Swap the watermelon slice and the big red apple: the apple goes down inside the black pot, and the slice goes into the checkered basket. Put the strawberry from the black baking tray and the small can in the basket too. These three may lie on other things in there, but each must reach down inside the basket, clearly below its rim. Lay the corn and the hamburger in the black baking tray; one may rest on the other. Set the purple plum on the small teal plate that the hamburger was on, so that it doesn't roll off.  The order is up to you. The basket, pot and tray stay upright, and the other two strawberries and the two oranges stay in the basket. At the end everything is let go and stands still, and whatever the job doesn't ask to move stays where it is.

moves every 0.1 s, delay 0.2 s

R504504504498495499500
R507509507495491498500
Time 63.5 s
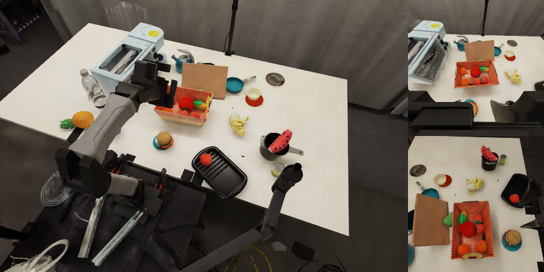C557 R461665397526566570594498466073

R513515513492484497500
R516522516489479496500
R516527517487475495500
R514529515486473494500
R513529514486472493500
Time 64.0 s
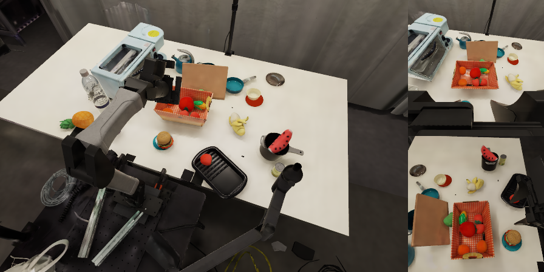C557 R466668401520569570597493478073

R513528513486472493500
R515529512487472492495
R515530512487472491495
R515531511488472491490
R516531511488473490490
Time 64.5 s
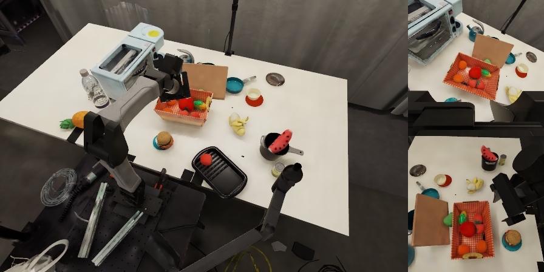C557 R473676409507577564598483510068

R517531511489473490495
R518531511489473489500
R518531512490473488496
R519532512491473488494
R519533512492473488500
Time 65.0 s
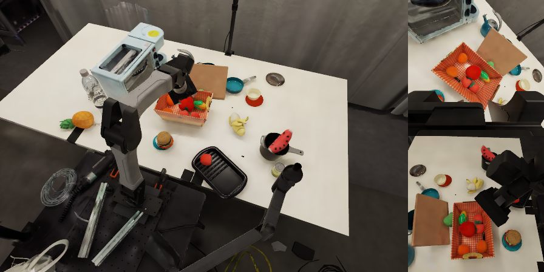C557 R481685416499583556586472542059

R521533513493474487500
R521533514494474487500
R520531514496475487500
R516524511497481490500
R516521510499483491500
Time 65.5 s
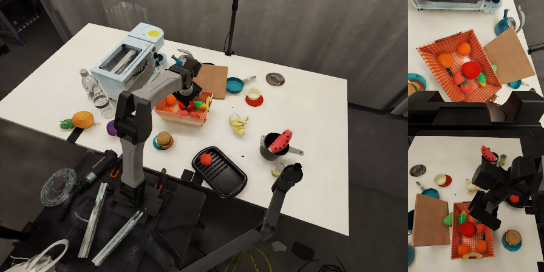C557 R488695422497587549564464568054

R515517511500485492500
R515517511500487492500
R513518510500488494500
R510517508499491495500
R509516506499492496500
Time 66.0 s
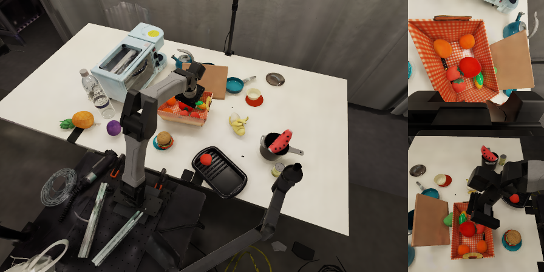C557 R493699426497587549546458578054

R508515506500493497500
R509515506500493497500
R509517505499493497500
R507517504499494498500
R504516502499496500500
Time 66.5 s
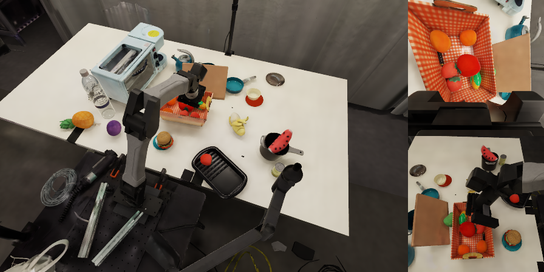C557 R496701428498587550536454581054

R503513501
R502512500
R501513499
R501513499
R501512499
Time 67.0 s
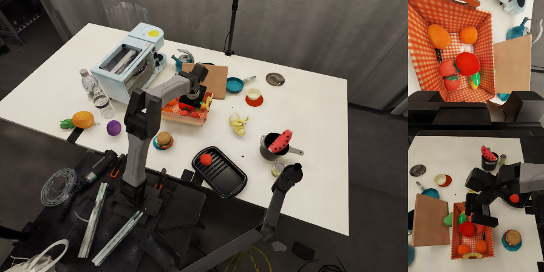C557 R497702430498586550532453582054

R500508499
R500503499
hold
hold
hold
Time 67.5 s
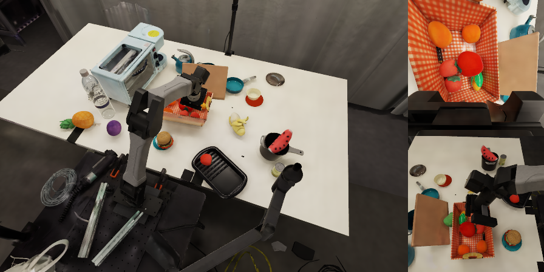C557 R497706429496587549532455583054

R499506505
R498513511
R498521516
R497527518
R496528518
R495526519
R497522520
R498519520
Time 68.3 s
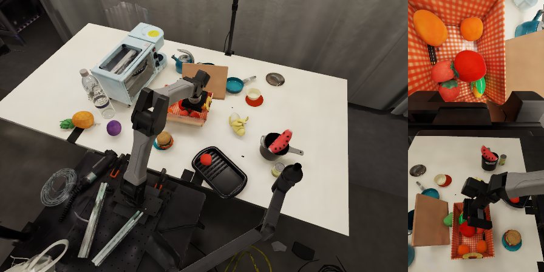C557 R497715433495588548532456584054

R499517518501502498500
R499517516
R499511511
R499506507
R499501504
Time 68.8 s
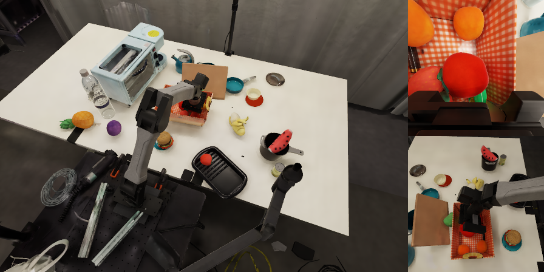C557 R497723439495587548532456584054

R500500504
R499500503
R499500503
R498501502499501499495
R498502501499500499495
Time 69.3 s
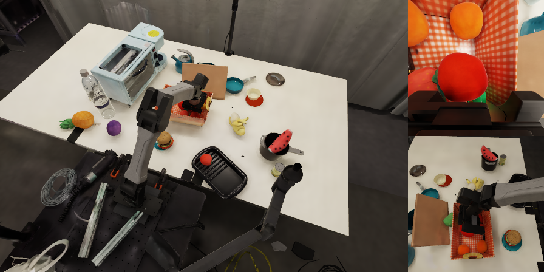C557 R497724440496587549532455583054

R499502500499500500490
R500502499500500500490
R501502499500500500495
R501501499500500500490
R501501499500500500495
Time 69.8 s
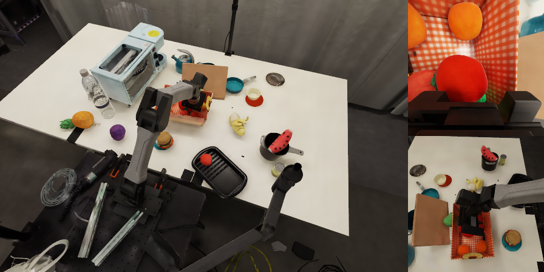C557 R496724441497587548532455583041

R501501499500500500495
R500488499500500500490
R500476499500500500495
R499455499500500500495
R499437499500500500495
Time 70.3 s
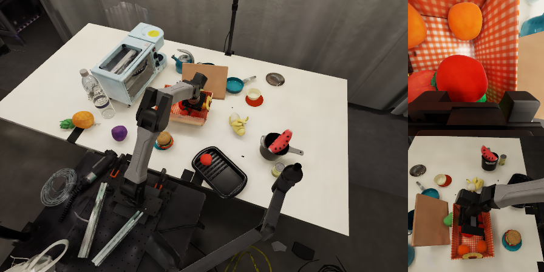C557 R496724440497588548532455583039

R499425498500500500505
R498419495
R496429491
R493442487
R491466484496500502500
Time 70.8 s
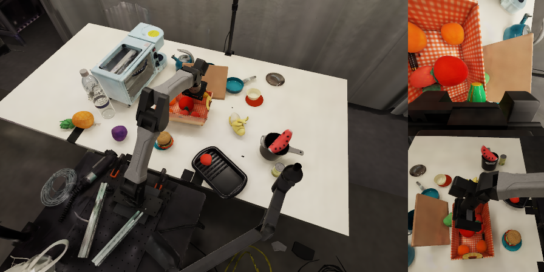C557 R498705444498586550532453582039

R491482483495500502500
R493490485496500502500
R494490488
R496488491
R496488493
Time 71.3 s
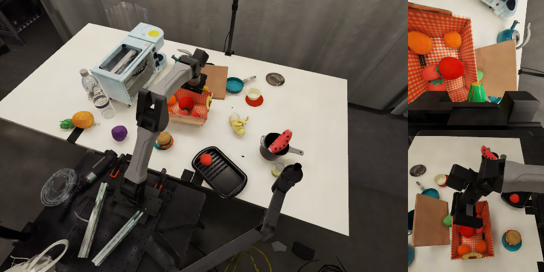C557 R498696443497587549532455583039

R497487494
R498487496
R499488498
R499493500
hold
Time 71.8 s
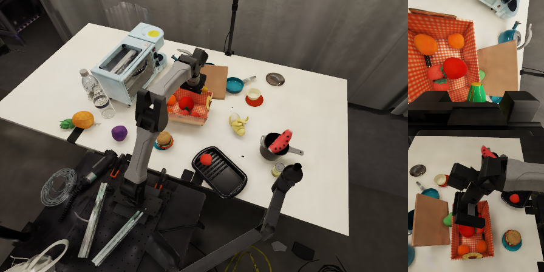C557 R497694441497588548532456584039

R500505500
R500506500
R500506500
R500506500
R500506500
R500505500
R500505500
R500504501
R500504501
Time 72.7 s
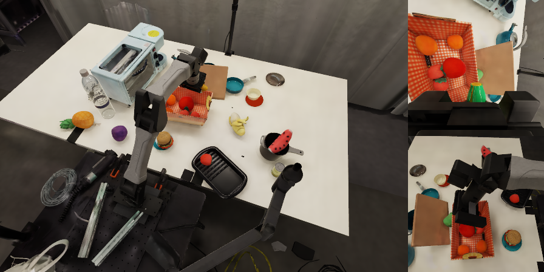C557 R497692441497587549532455583039

R500503501
R500503501
R500502501
R500502501
R501502501
R500502501
R501502501
R500502501
R500502501
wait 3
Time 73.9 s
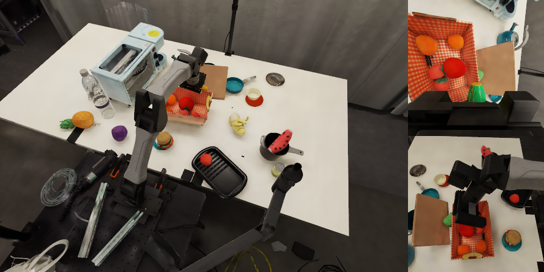C557 R497693441497588548532455583039

hold
R500498501
R501482500503500499500
R501466499505500498500
R504447488509500496500
R506432476512500494500
R507438465508508495500
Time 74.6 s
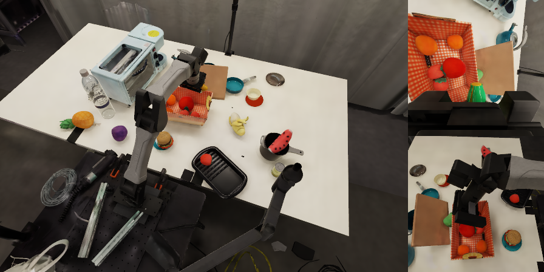C557 R497692441497587548532455583039

R512445462505516495500
R515463461501523496500
R514485455496527499500
R514500449493528501500
R517503446494528501500
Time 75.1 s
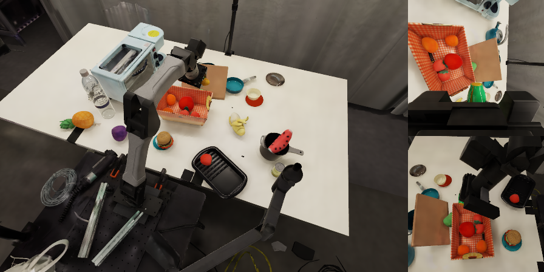C557 R499674432507583555537447576039

R516496453497523499500
R516493455499522498500
R516493457500521497500
R515496457500521497500
R515500455500521498500
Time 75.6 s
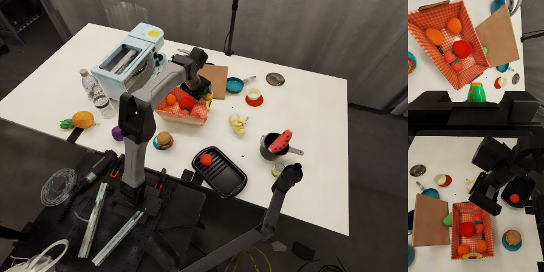C557 R502680415517590541560458568039

R516502455500522498500
R515501458500521498500
R515501458500521498500
R514501458500521498500
R513501458500520499500
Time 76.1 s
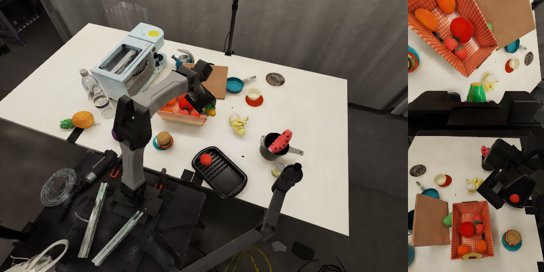C557 R507687398524592530577463552039

R513502457500520499500
R513503456500521499500
R511503458500520499500
R511503457500520499500
R512504457500520499500
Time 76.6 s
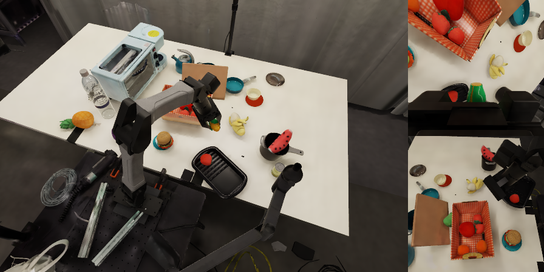C557 R511693382527594519588468534039

R511503459500519499500
R511504458500519499500
R511505458500518499500
R511507456500518499500
R508502468500513498500
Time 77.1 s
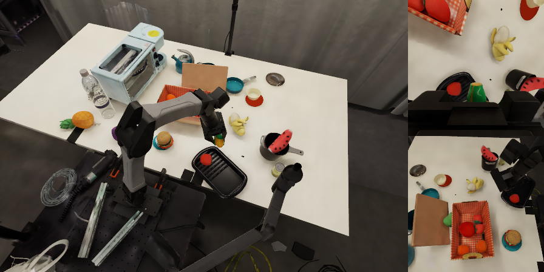C557 R515700367526596510595473513039

R508503469500513498500
R508506468501514499500
R509512463500517500500
R509518458500521502500
R509524460499524503500
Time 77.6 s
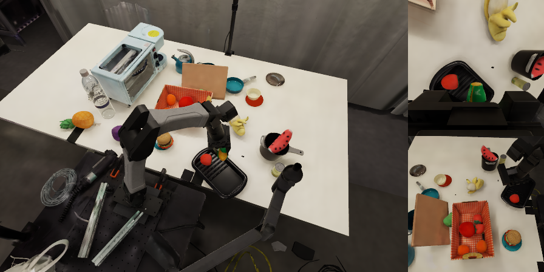C557 R518705354525597504597475496039

R505521473499518503500
R502525478498516504500
R501523481499515503500
R501521482499514502500
R501521483499511501500
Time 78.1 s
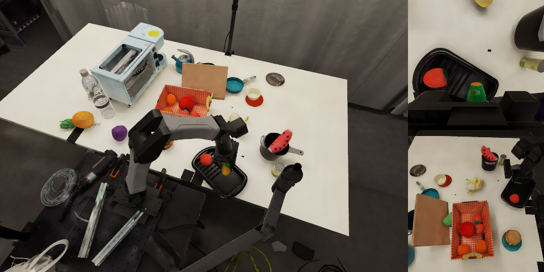C557 R521713342521598498594479473039

R500519488499508500500
R499517492499505500500
R499513493499504500500
R499511494499503499500
R499510494
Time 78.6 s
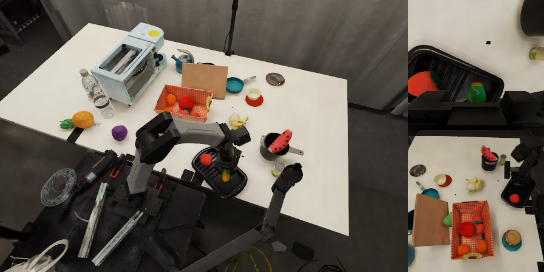C557 R522720339518598496592482464039

R499510494
R499511494
R499511494
R498510493
R498507493
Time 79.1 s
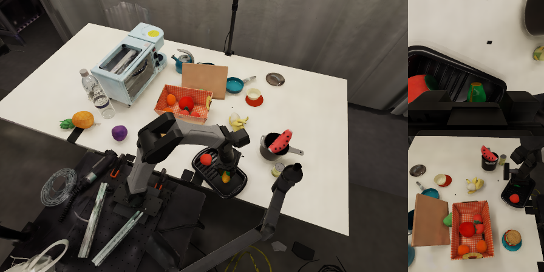C557 R522724339519598496591481463039

R498504493
R498503493
R497503493
R497503493498502501516
R497502493498502501516
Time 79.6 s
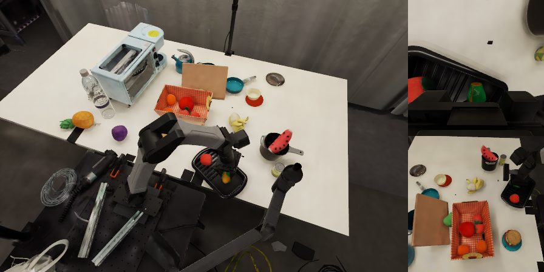C557 R522725339520598496591480463039

R497502494499502501511
R498501497
hold
hold
hold
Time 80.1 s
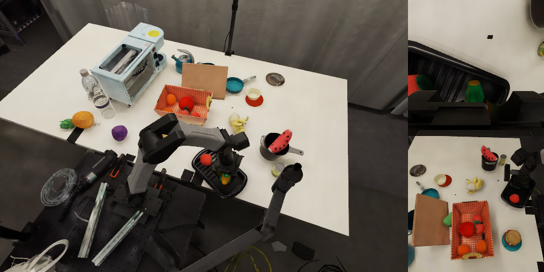C557 R521726337519598494590481462055

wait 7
R500485502505501499500
R501470502510502498500
R505451505517504496500
R512434507522506492500
R522429513525507490507
R525434519527507489507
R526447523527507491505
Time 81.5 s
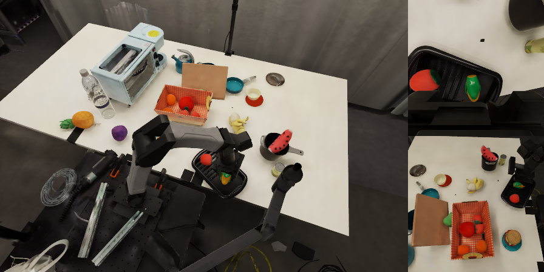C557 R522715337521598506588484454056

R526457525526507492500
R530465527525507492500
R536469528524507490500
R533477524520506491500
R537484525517505492500
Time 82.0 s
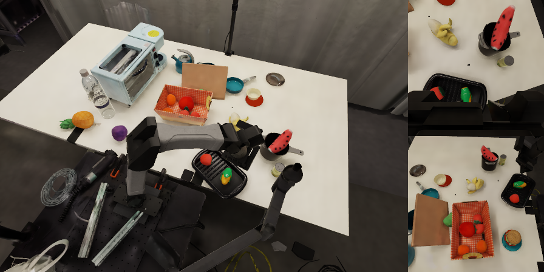C557 R532700342533590528581489442062

R541490525516505492500
R546490526515505491500
R548489527515506490500
R548487527515506489500
R546487526514505489500
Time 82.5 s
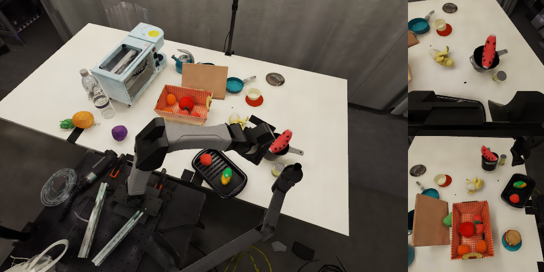C557 R545696350543580542575494435062

R538488523512504490500
R533489520512504490500
R528490517512504491500
R525491517511504491500
R522494515510503492500
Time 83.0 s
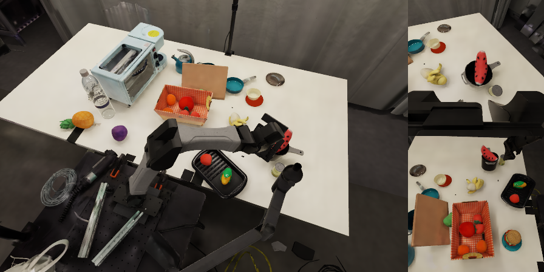C557 R559696357554569548569497428062

R518496513508502493500
R514499512507501494500
R509501510505501496500
R507505509506501496500
R507508509507501496500
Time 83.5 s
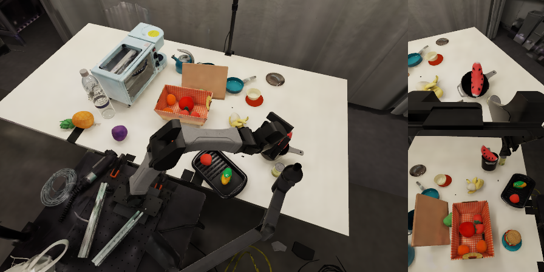C557 R566694360562560551565498424062

R507510509507502495500
R506506508506501496500
R505502507504500496500
R504499506503500497500
R502500505502499498500
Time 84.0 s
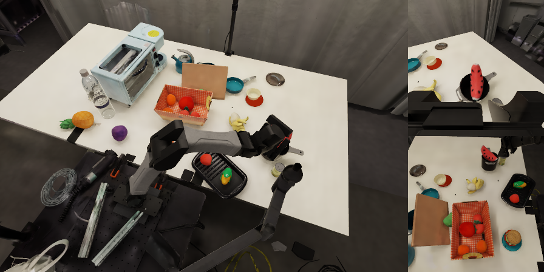C557 R568696361565555552562501422062

R500502505
R499504504
R499503504
R499503503
R500502503
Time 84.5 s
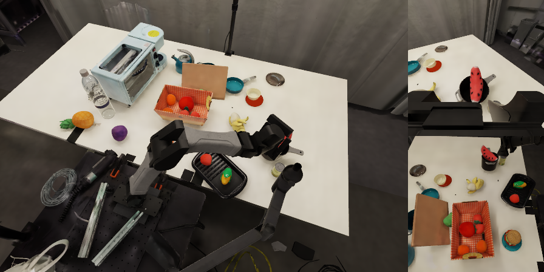C557 R569695362567552553562500422062

R500502501
hold
hold
hold
hold
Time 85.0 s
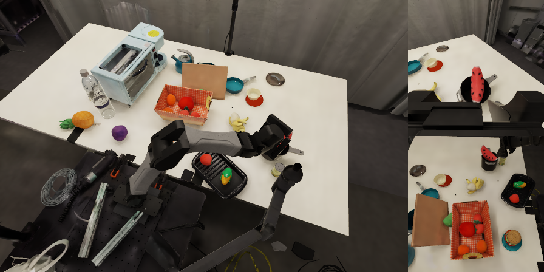C557 R569696363566552554563501422062

R509506506
R518512512
R527517519
R532514523
R532507521500502497500
R530502517500502497500
R525500513500503497500
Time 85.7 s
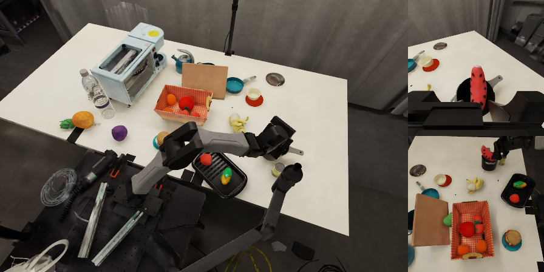C557 R576706369564554555564502423062

R522500510499503498500
R513499505
R508497502
R503495499
R503493498
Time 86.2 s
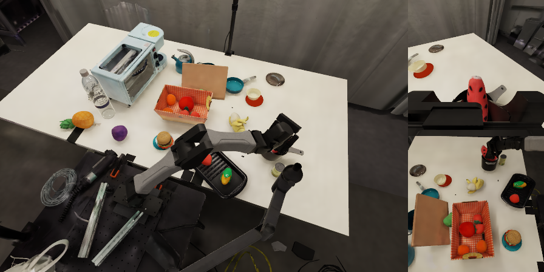C557 R584709374566551555564501423062

R503493498
R503494498
R503494499500501500495
R501497499500501500495
R500500499500500501490
